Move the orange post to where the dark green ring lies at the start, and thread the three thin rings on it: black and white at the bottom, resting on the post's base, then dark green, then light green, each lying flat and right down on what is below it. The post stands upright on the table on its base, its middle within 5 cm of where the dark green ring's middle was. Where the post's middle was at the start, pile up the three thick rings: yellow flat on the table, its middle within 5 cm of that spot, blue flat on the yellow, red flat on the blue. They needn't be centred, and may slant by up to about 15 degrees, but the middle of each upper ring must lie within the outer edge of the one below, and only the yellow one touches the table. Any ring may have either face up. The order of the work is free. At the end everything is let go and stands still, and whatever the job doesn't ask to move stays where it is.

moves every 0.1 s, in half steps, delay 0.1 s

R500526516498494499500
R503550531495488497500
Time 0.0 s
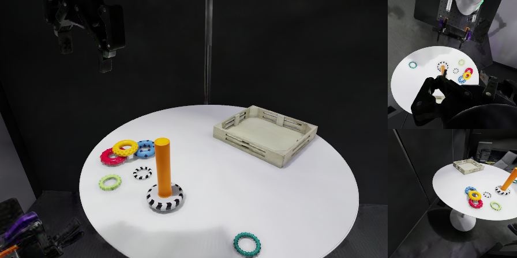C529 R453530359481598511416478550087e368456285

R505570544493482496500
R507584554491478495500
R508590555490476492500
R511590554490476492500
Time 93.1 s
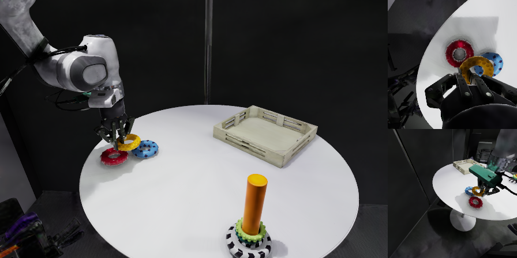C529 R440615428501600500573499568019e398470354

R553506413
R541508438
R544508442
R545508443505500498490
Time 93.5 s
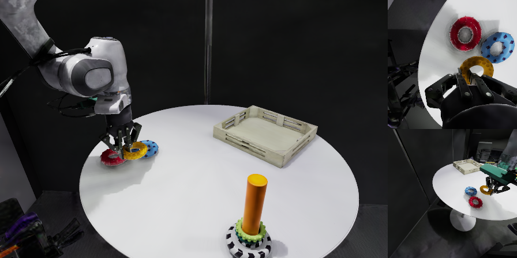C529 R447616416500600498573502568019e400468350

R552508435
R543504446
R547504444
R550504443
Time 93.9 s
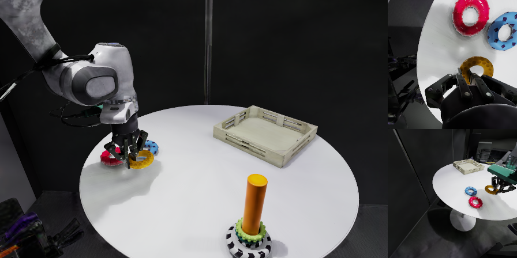C529 R453618406500600498573501568019e403467348

R556504435
R548504446
R552504444
R553506442504500497490
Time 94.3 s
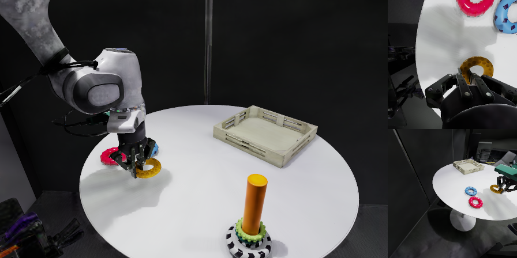C529 R460619397500600499573501568019e406467346

R554508439
R547508448
R543510455
R538510464
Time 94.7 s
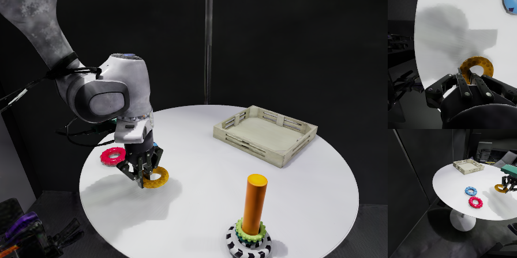C529 R466621388500600499573501568019e408466344

R537512470
R535512474
R532514479
R530514482
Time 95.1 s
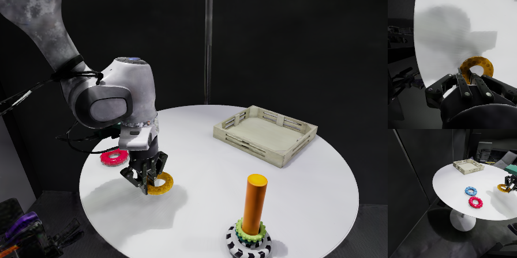C529 R469621384500600499573501568019e410466343

R527516485
R527516488
R527518488
R527518488
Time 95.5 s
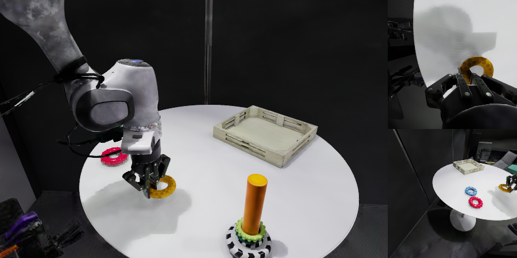C529 R471622381500600499573501569019e411467342

R523516492
R520514497
R517512502
R516512504
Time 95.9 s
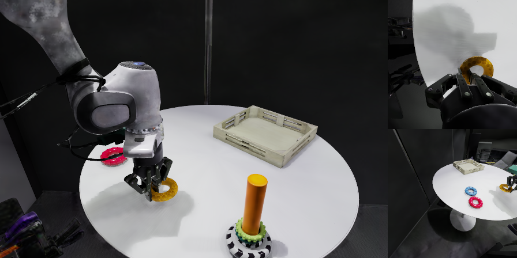C529 R472622379500600499573501568019e412467342

R516512504
R516512504
R514510503
R511508504
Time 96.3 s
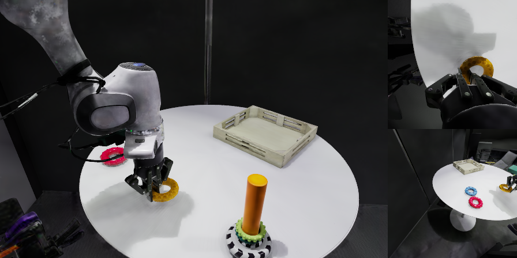C529 R473623379501600500573499568019e412467343

R509504505
R508502507
R504500505
hold
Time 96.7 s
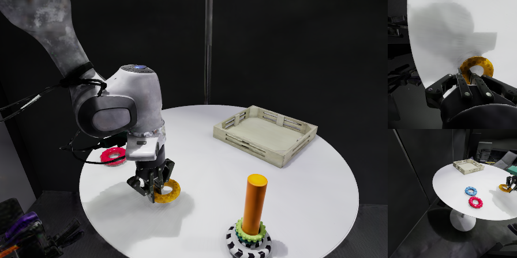C529 R474624380501600500573499568019e413468344

hold
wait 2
R498512499
R500522500
R502530501
